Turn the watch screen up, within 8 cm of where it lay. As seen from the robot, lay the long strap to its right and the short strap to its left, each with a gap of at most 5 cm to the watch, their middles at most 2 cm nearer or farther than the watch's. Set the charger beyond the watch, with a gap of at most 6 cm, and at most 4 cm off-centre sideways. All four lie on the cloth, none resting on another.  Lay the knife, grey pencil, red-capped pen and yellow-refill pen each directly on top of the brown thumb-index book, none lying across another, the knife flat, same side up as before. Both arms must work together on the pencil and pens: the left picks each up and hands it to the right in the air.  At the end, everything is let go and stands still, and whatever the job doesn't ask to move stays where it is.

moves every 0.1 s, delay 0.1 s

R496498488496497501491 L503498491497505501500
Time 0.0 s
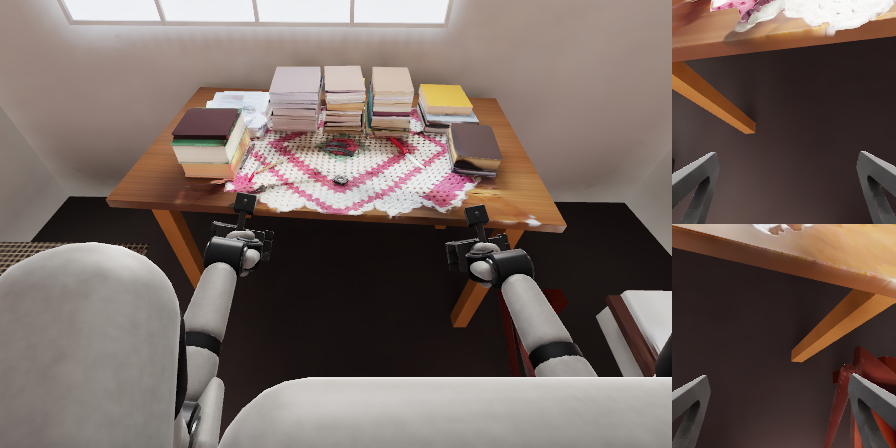C546 R586656383512567574598479503089e577601265 L447650388489565576598521496089e453599268

R492495475493493502491 L507495484494509502500
R490493466491491503482 L509494478492512503490
R488499461488490503488 L510496476491513503490
R489501468490492503493 L508497480493511502494
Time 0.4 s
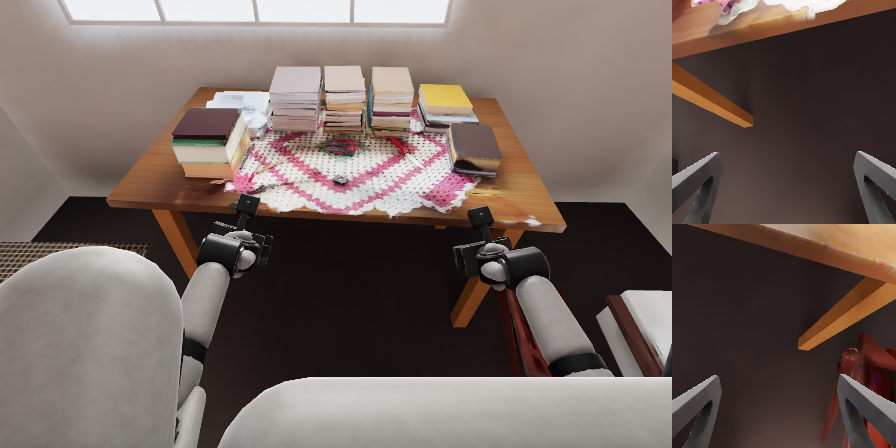C546 R584654372503575566598483514067e582600259 L450648381497572570595524480079e447598265

R489498470491492502488 L507497481494511502494
R488496465490491503488 L509497478492512503494
R490497469491491503493 L509497481493511502500
R491498469491492503488 L507496482493511502494
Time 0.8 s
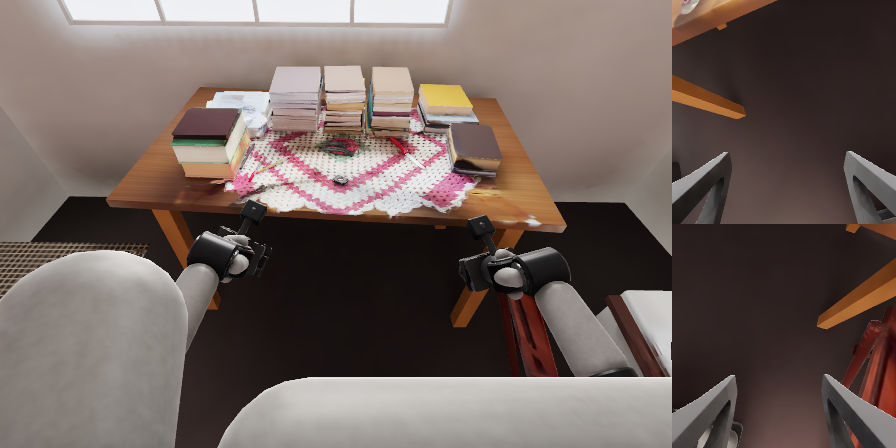C546 R579652361493582557596489527054e589598253 L452648373503578562590525464073e439594262

R492495465490491502488 L508495479492512503494
R492494471492492502492 L509496481493511502500
R494496472492493502492 L508493482493512502494
R492496469491493503492 L510493476490515503494
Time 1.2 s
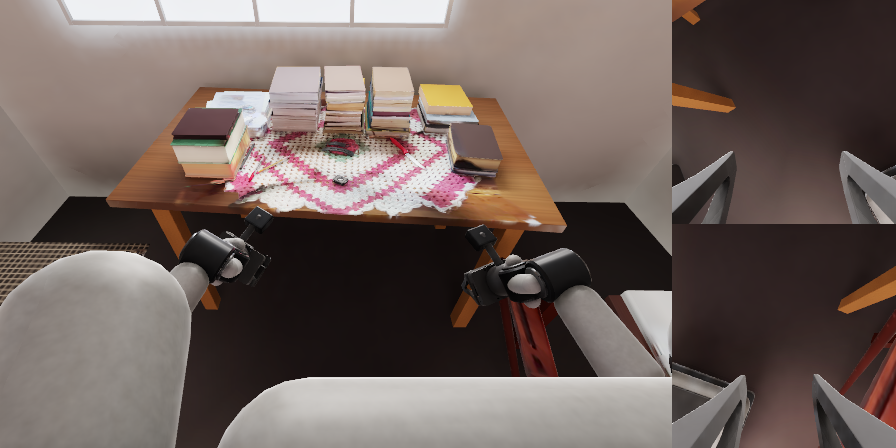C546 R576650348484588544592497539036e596595248 L456647363510586551581522446062e430586261

R494497479494495502494 L512492472489517504490
R499500492497498500500 L509491474490516504493
R500501498 L509492474490516504490
R499501498 L510492473489516504494
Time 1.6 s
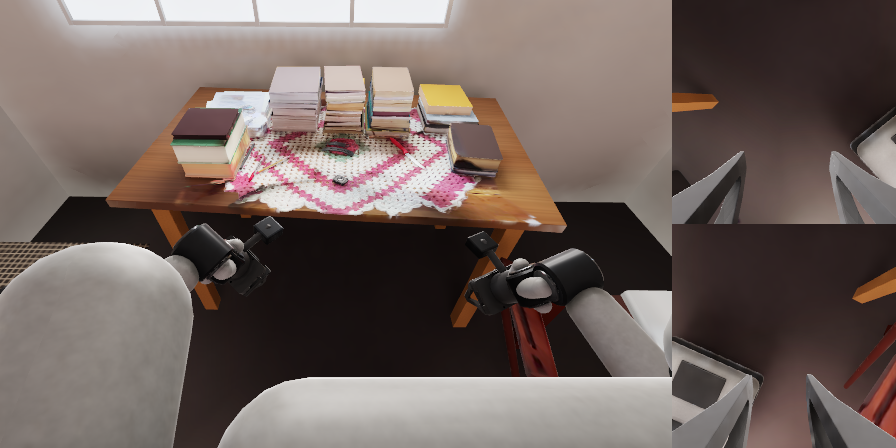C546 R575649344483590541591499541034e598593247 L460645352516593533565516426049e422576263

R498500498 L510491473489516505490
R498501498 L508490476491516505494
R499501498e506495501 L505491487495510503500
R499500499e507494502 L504493489496508502494
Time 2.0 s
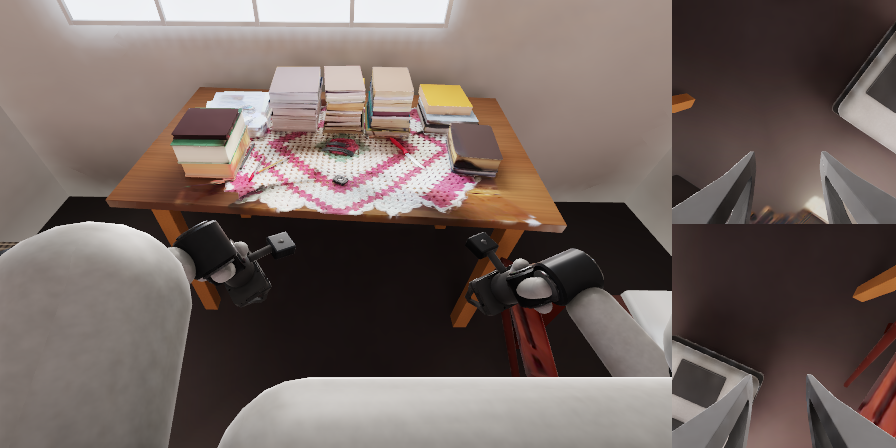C546 R574650343481590540591501542034e598593247 L462643343515597520552510415041e417567265

L507494486495509501494
L508494484494510501500
L506494491496508502500
L506494494498506501495
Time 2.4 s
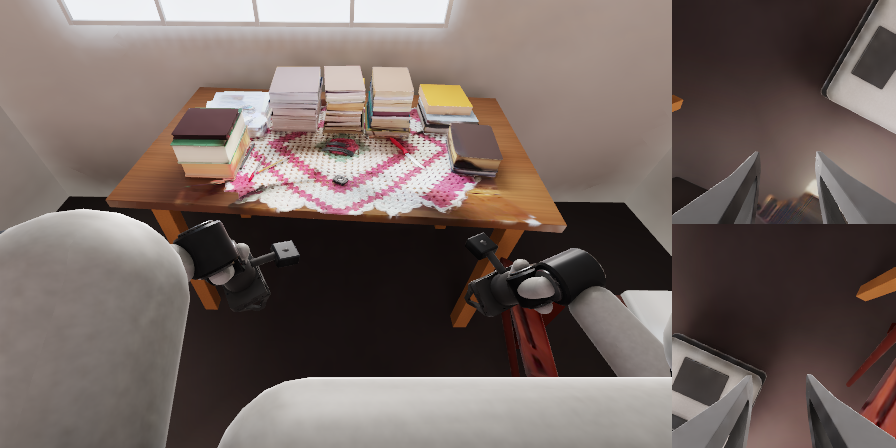C546 R574649344482590540591500542034e600592247 L464642338514598511542504410035e416562267

L506495494498505500495e498487505
L505496493498505500500e498486505
L505495495498505500500
L501496497499504501500
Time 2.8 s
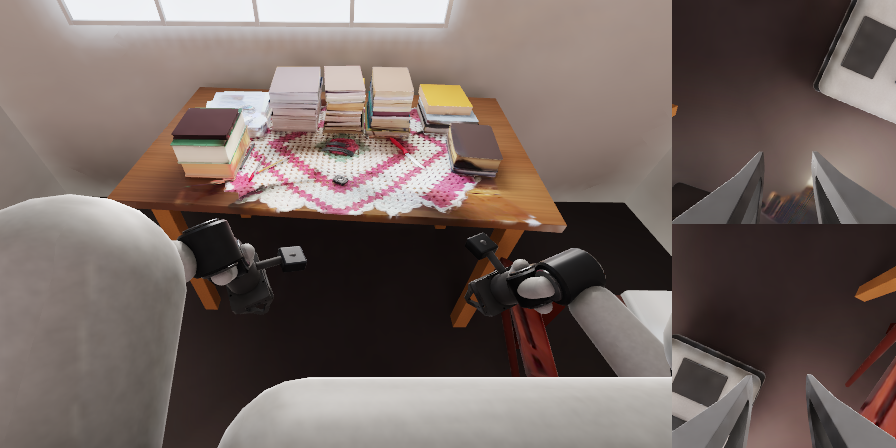C546 R574649344482590540591500542034e600592247 L466641334514599507536501407030e415558268

Re506495502 L503498494498504501500
Re506495502 L503498496498503500500
L502498499
L502498501
